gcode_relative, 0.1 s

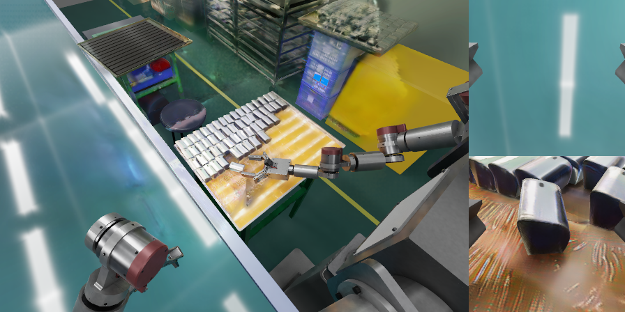R 507 -4 40, 81 49 -32, 51 -86 -1, 81. L 311 476 159, -1 3 -100, -2 -100 -3, 83. Camera 101 379 865, 46 -37 -80, -63 -78 0

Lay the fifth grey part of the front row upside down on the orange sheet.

T1 G91 G1 X2.7 Y1.0 Z-3.1 A0.0 B-0.7 C0.1 S76.2
